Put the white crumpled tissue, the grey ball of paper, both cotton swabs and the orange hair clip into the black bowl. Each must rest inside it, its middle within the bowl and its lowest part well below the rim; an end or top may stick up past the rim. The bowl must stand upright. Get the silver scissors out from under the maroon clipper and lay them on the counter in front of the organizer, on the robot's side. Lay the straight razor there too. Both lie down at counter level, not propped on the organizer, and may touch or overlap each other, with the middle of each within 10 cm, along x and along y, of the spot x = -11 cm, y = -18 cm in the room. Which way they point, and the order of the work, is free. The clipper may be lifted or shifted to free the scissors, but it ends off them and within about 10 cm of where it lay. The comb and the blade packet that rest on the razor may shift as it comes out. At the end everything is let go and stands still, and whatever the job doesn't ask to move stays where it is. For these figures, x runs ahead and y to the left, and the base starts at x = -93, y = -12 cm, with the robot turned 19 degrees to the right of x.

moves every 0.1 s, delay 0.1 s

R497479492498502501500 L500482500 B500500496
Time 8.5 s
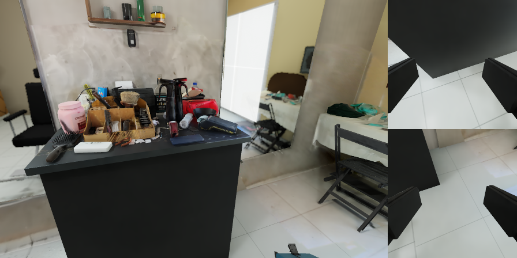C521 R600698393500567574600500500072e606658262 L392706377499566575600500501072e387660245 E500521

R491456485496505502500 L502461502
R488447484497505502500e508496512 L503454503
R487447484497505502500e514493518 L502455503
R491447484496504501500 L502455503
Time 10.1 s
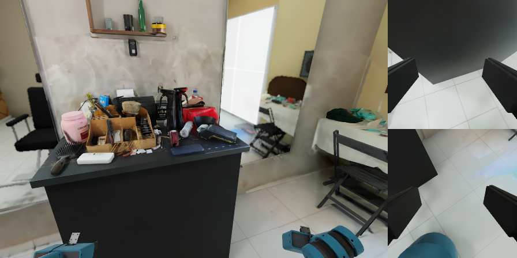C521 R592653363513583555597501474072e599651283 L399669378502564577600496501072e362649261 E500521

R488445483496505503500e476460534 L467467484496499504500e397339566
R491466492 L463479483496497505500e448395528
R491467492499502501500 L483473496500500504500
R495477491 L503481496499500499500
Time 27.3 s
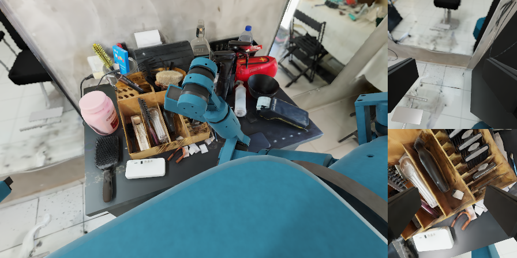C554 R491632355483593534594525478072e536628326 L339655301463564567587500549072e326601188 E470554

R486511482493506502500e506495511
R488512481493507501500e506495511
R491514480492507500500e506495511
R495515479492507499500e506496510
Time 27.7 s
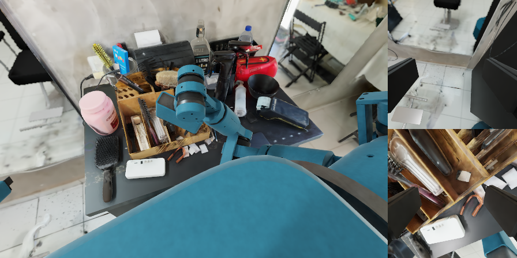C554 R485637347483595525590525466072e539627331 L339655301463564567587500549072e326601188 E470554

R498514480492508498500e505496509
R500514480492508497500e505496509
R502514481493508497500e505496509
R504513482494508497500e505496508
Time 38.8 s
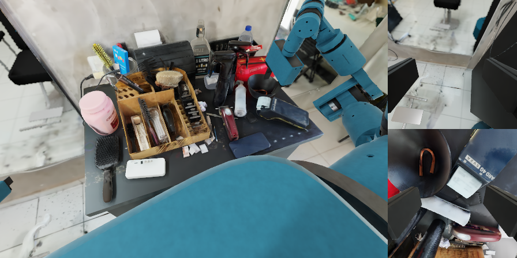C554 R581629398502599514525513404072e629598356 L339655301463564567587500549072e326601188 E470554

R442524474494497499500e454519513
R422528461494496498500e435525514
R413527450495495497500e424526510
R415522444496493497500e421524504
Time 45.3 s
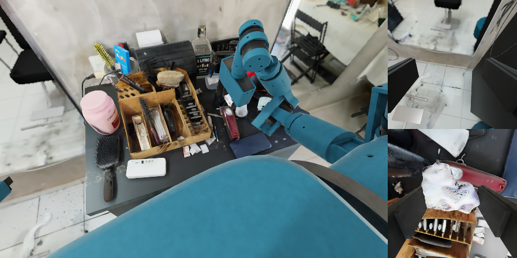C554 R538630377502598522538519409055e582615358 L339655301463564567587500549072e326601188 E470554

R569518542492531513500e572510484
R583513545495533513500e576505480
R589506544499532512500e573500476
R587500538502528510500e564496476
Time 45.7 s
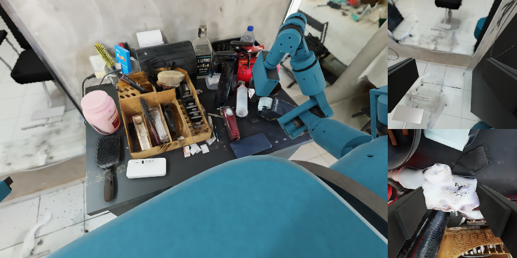C554 R567636395490598515491514401055e610619352 L339655301463564567587500549072e326601188 E470554

R574496528503522507500e549494480
R548495515502513503500e529494488
R519497505501505501500e511497496
R503499501
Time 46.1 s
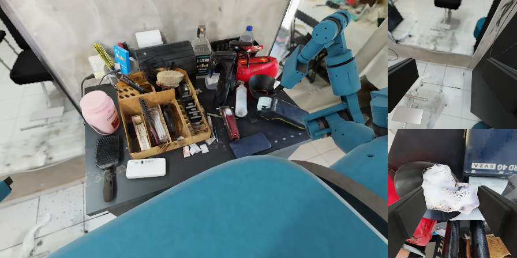C554 R593635404486597521464515408055e628617345 L339655302463564567587500549072e326601188 E470554

hold
hold
hold
R497502505
R494503510
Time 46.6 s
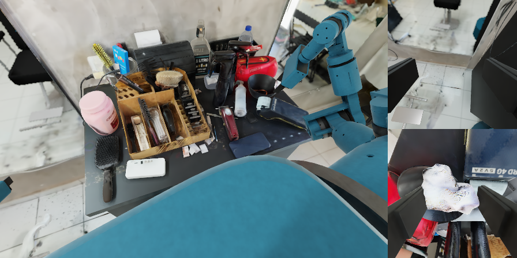C554 R593635405486597522463515408055e628617345 L339655301463564567587500549072e326601188 E470554

R493503511
R493503511
R493503511
R495502508
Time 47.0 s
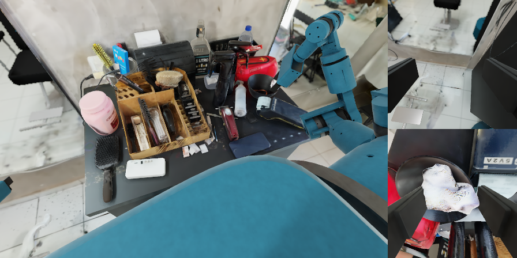C554 R590637409486597521463515408055e625617346 L339655301463564567587500549072e326601188 E470554

R495502508
R493503510
R492503511
R492503511
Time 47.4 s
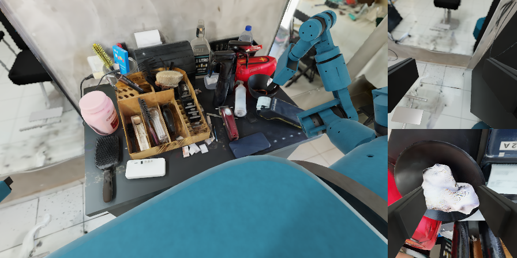C554 R588639413486597521463515408055e623616348 L339655301463564567587500549072e326601188 E470554

R493503512
R495502508
R497505505
R497510504
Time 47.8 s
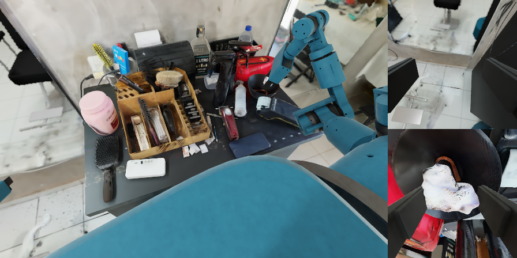C554 R585640418486597522463515408055e621616350 L339655301463564567587500549072e326601188 E470554

R497513504
R497513504
R498511503
R497511503
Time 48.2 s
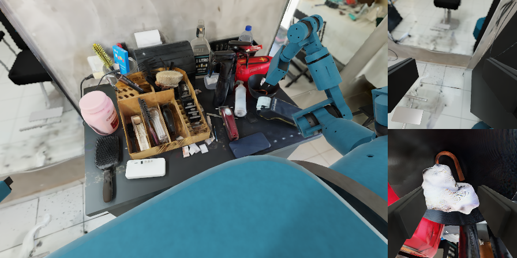C554 R584644420485596522463515408055e620617349 L339655301463564567587500549072e326601188 E470554

R497513504
R497513505
R497513504
R498511503
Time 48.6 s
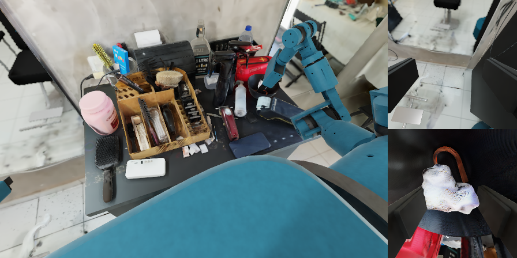C554 R583650422485596522463515408055e619618349 L339655301463564567587500549072e326601188 E470554

R499506501499500500518
R500501501499500500518
R500499501500500500509
hold
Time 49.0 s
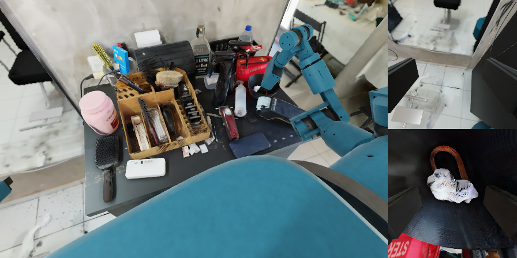C554 R583653422486597521463515408072e618619348 L339655301463564567587500549072e326601188 E470554

hold
hold
R502488496
R505477492
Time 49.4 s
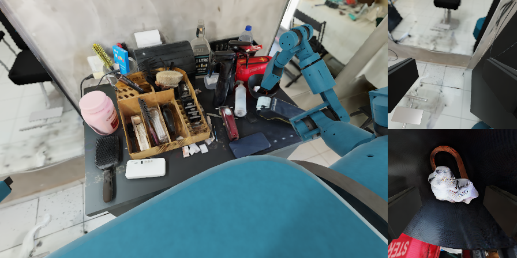C554 R583652422486597521463514408072e619619348 L339655301463564567587500549072e326601188 E470554

R506473491
R506473491
R499471476
R493469461
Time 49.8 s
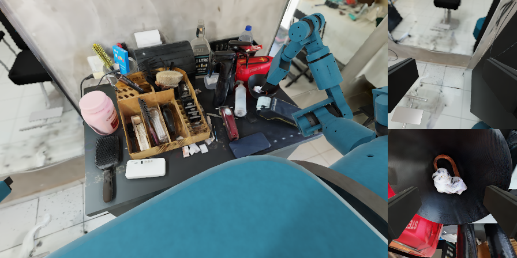C554 R585641416486597521463514408072e620616350 L339655301463564567587500549072e326601188 E470554

R490469457
R490469457
R494482476
R498495495
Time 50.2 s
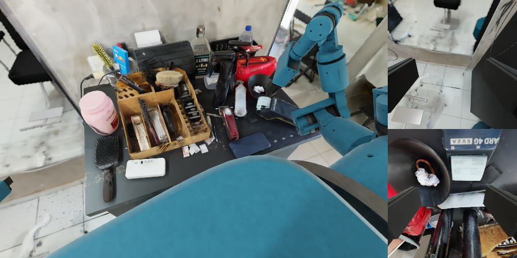C554 R581629399486597521463514408072e618617351 L339655301463564567587500549072e326601188 E470554

hold
hold
R492501499500497499500e496500502
R472507493499491497500e487500505
R447515483497484495500e476501508
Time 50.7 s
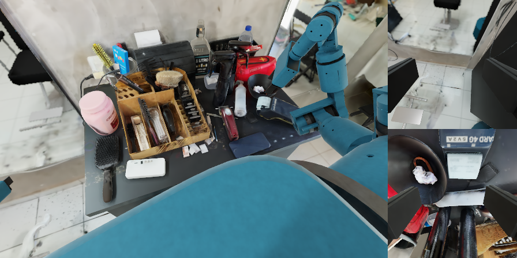C554 R578629398487597520467515407072e616617351 L339655301463564567587500549072e326601188 E470554

R429520473496478493500e465501510
R422522463496474492500e457501511
R423523454497472491500e454500509
R430523450498472491500e455498507
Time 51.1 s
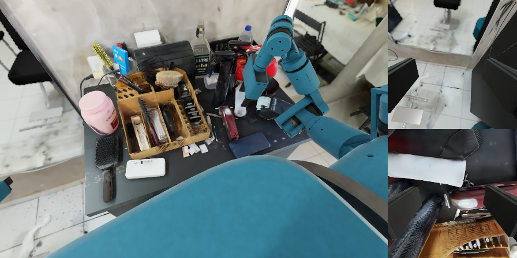C554 R553637388491599512496511401072e603617355 L339655301463564567587500549072e326601188 E470554

R444520452498475492500e459497505
R461515460498481493500e467497503
R477509475499489496500e479498502
R491503491500496498500e492499501
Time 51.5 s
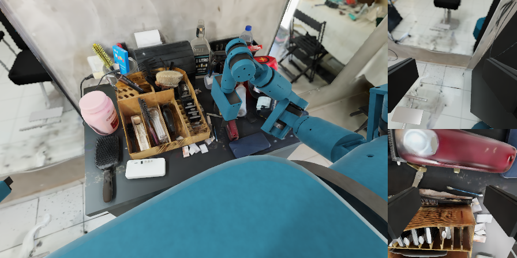C554 R528646367500600506534506406072e586616358 L339655301463564567587500549072e326601188 E470554

R499500498
hold
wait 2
R496501504e497499500
R489504515499500498500e490496502
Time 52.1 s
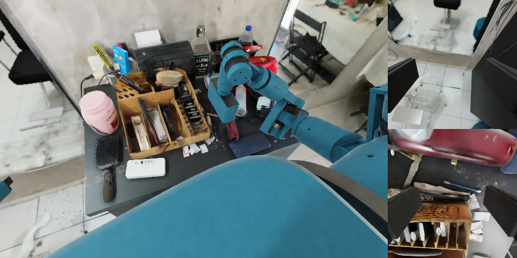C554 R526647366501600506535506407072e584616358 L339655301463564567587500549072e326601188 E470554

R483508527499500496500e481493504
R482509532500500495500e477492504
R485509529500499495500e479492504
R490506519499499497500e486493503
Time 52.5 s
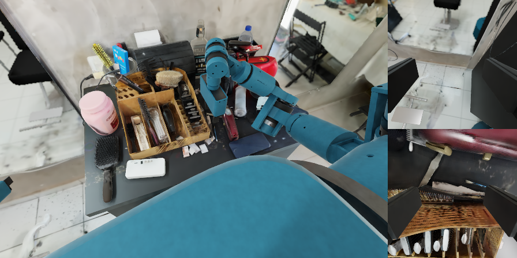C554 R520650377507600505536503407072e577614359 L339655301463564567587500549072e326601188 E470554

R496501507e494497501
hold
hold
hold
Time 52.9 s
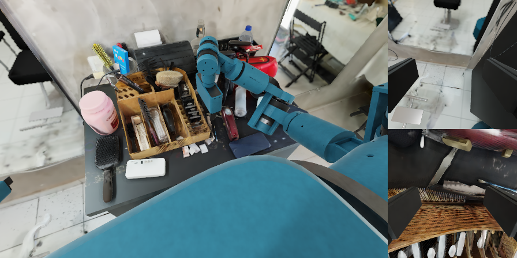C554 R518651380509600505537501407072e574612360 L339655301463564567587500549072e326601188 E470554

hold
R498500504501501500500e497500500
R493499514502502501500e492499499
R487497526502502501500e485497499
R484497535503503501500e478496499
R484498540504504501500e474496497
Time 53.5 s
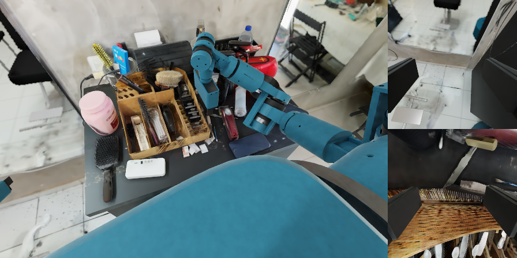C554 R515651389508599508534504406072e569612360 L339655301463564567587499549072e326601188 E470554

R486500541503503500500e471495496
R490503538502502498500e469493496
R494505533502501496500e470493495
R498507526501499495500e472493494
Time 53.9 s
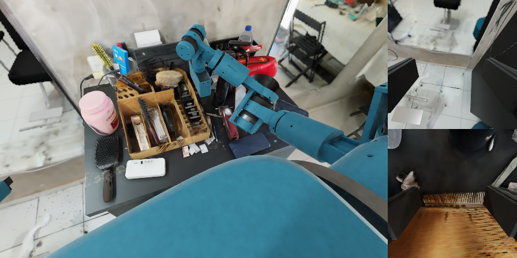C554 R511652406511599512531508405072e558610358 L339655301463564567587499549072e326601188 E470554

R500507518500499494500e477494495
R500506511500499495500e482494496
R499503506500499497500e489497497
R500502502e496499499
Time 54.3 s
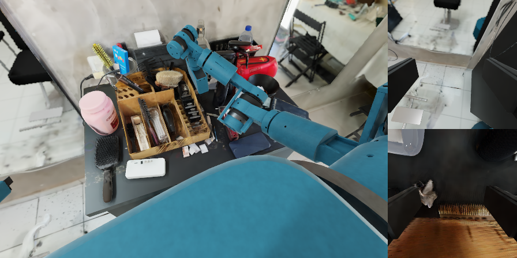C554 R511655414518598513533506406072e549607356 L339655301463564567587499549072e326601188 E470554

hold
hold
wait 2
R498502500499500505500
R497505501497500509500
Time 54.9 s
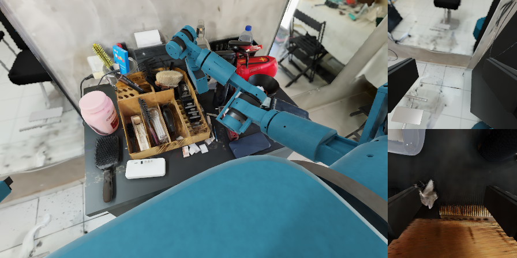C554 R510655414517598513533507406072e548607356 L339655301463564567587499549072e326601188 E470554

R499508501498500506500
R501512500
R500514500
R500510500
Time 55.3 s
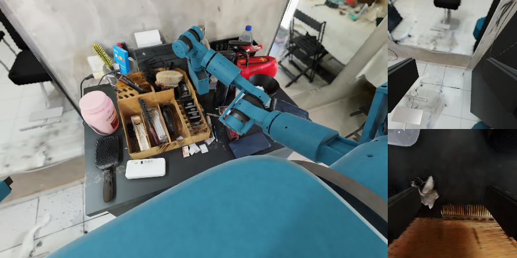C554 R510658415510599511533507406072e551609356 L339655301463564567587499549072e326601188 E470554

R506503499498500495490
R511499498497500490490
R509498494499500493479
R507498489500500497482
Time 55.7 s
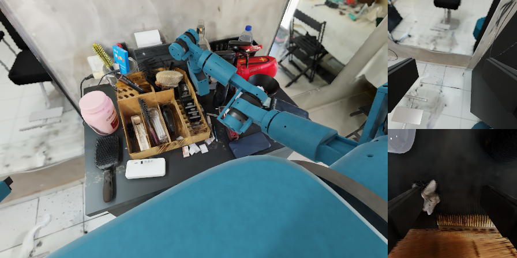C554 R512660414518598509534503406060e549608356 L339655301463564567587499549072e326601188 E470554

R506500489500500499491
R502493495502500500504
R499486499504501501500
R497491503502500501518
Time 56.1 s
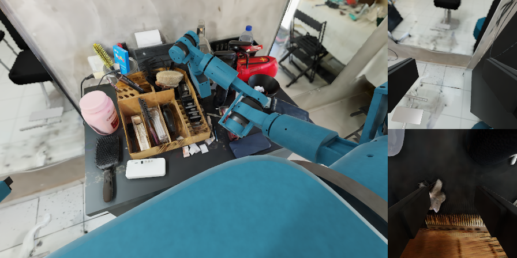C554 R514658411519598511534504406051e550610355 L339655301463564567587499549072e326601188 E470554

R497498506500500500515
R497500507499500499505
R497500506
R498500505
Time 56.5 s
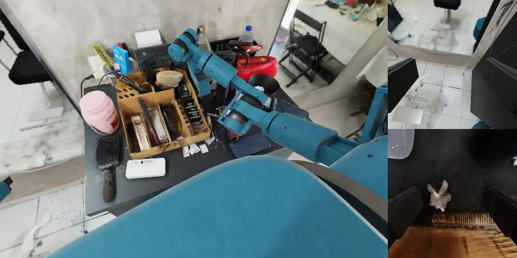C554 R513657413520597511533504406068e549609356 L339655301463564567587499549072e326601188 E470554

R498500505499500500500
R498500505e491494500
R498499504e492495499
R497500502499501500500
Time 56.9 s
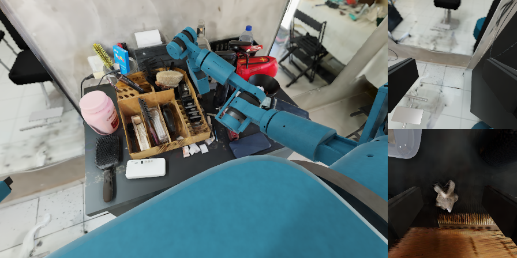C554 R513658415520597510533503406068e547607356 L339655301463564567587499549072e326601188 E470554

R499501502
R500502501
R501503500
R500502499
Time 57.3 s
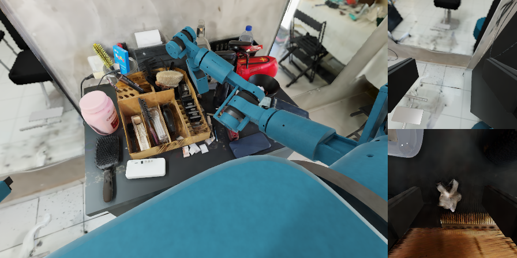C554 R512658416520597509533502405068e546606356 L339655301463564567587499549072e326601188 E470554

R500502500
R501502500
R501502500
R500502500
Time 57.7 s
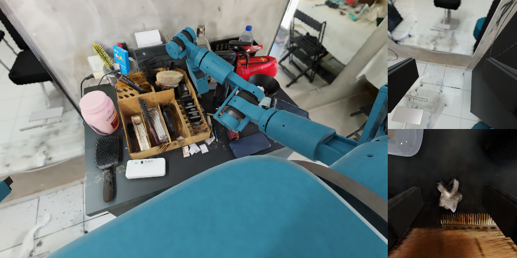C554 R512659416520598509533502405068e546606356 L339655301463564567587499549072e326601188 E470554

R500502500500500501500
R500502500
R501502500
R501502500
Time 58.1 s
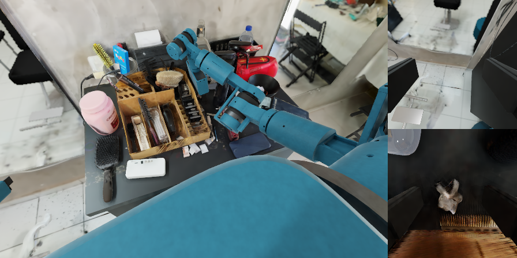C554 R512660416519598509533503406068e546606356 L339655301463564567587499549072e326601188 E470554

R500502500
R500501500
R500500500500500500486
R500500500500500500486
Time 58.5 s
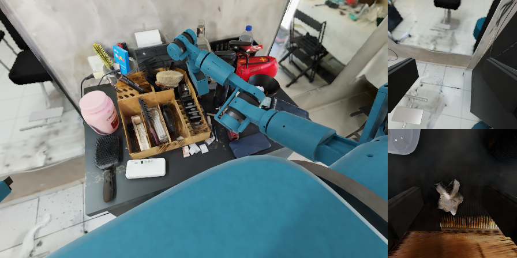C554 R512660416519598509533503406064e547607356 L339655301463564567587499549072e326601188 E470554

R500500500500500500493
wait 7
R500501500
hold
R500502500
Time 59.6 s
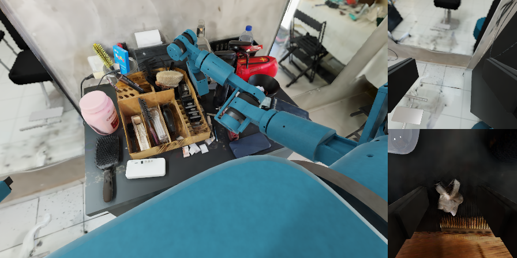C554 R512661416519598509533503406055e547607356 L339655301463564567587499549072e326601188 E470554

R500502500
R500502500
R500503500
R500503500
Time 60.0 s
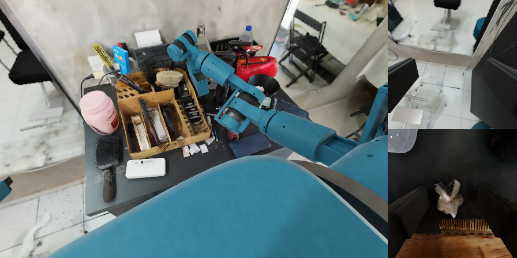C554 R512662416519598509533503405055e547607356 L339655301463564567587499549072e326601188 E470554

R500502500
R500502500
R500503500
R500503500
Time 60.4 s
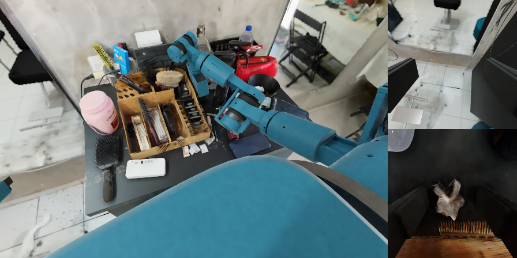C554 R512663416519598509533503405055e547607356 L339655301463564567587499549072e326601188 E470554

R500502500
R500500500
hold
hold
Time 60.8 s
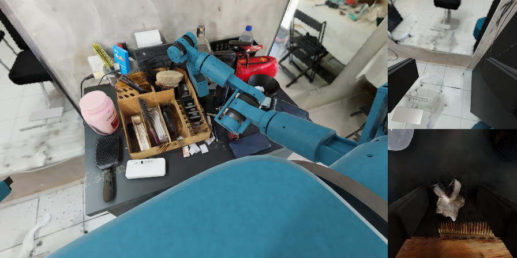C554 R512663416519598509533503406055e547608355 L339655301463564567587499549072e326601188 E470554

R500499499
R500498499
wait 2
R500499500
R500499500500500500495
R500500500500500500495
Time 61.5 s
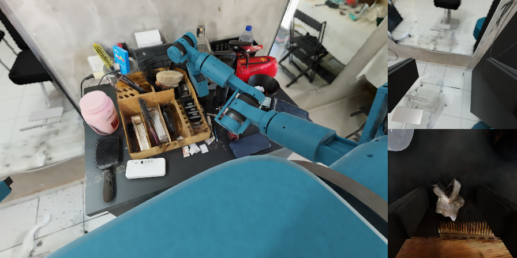C554 R512663416519598510533503406054e547608355 L339655301463564567587499549072e326601188 E470554

R500500500500500500494
R500499500500500500494
R500499500500500500494
R500500500500500500494
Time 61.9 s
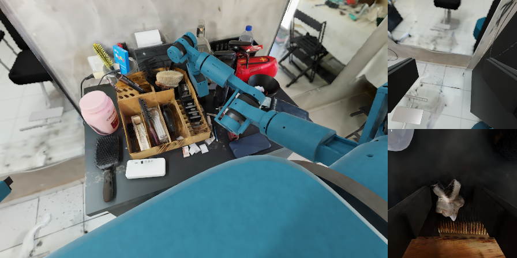C554 R512663416519598510533503406047e547608355 L339655301463564567587499549072e326601188 E470554

R500500500500500500494
R500499500500500500494
R500499500500500500494
R500500500500500500494
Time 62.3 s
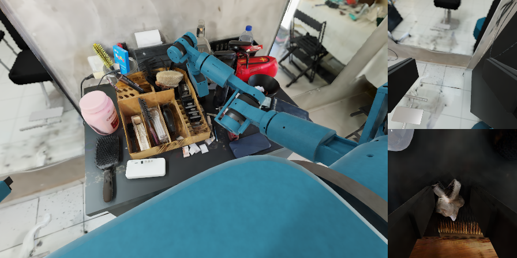C554 R512663416519598510533503406040e547608355 L339655301463564567587499549072e326601188 E470554

R500500500500500500494
R500500500500500500494
R500500500500500500494
R500499500500500500494
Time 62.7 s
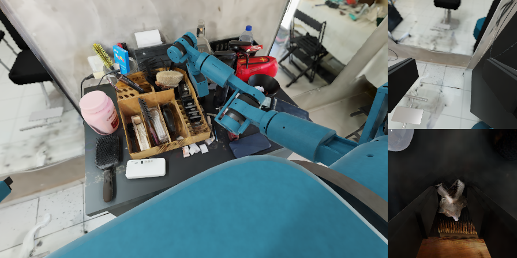C554 R512663416519598510533503406032e547608355 L339655301463564567587499549072e326601188 E470554

R500499500500500500494
R500500500500500500494
R500500500500500500494
R500500500500500500495
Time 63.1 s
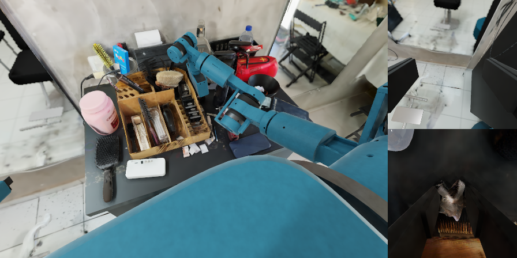C554 R512663416519598510533503406028e547608355 L339655301463564567587499549072e326601188 E470554

R500499500500500500495
R494479493506500505507
R489458487512500511500
R495474486507499507500
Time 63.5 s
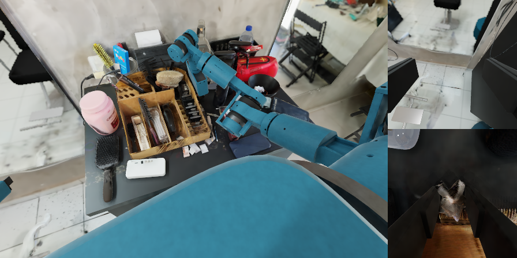C554 R510656414514598516533510406028e549610354 L339655301463564567587499549072e326601188 E470554

R503495487
R505500487
R505500486
R504500486
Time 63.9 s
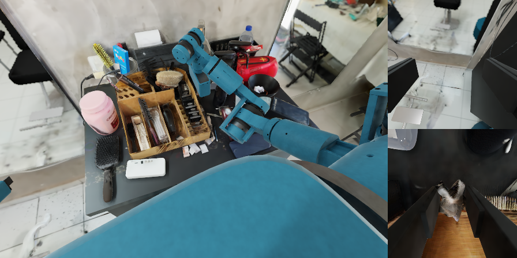C554 R511652408510598519533515407028e552616352 L339655301463564567587499549072e326601188 E470554

R504500487
R505500487
R503500492
R503500492
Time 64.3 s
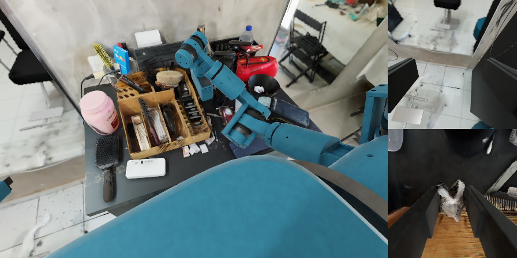C554 R512652403510598519533515407028e554619349 L339655301463564567587499549072e326601188 E470554

R504499488
R504500486
R504500486
R504500487
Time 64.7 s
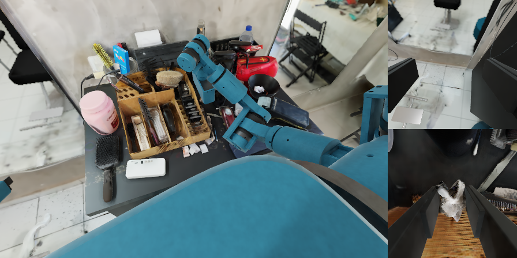C554 R514652398510598519533515407028e555622347 L339655301463564567587499549072e326601188 E470554

R504500487
R505500487
R503500491
R504491484501492503500
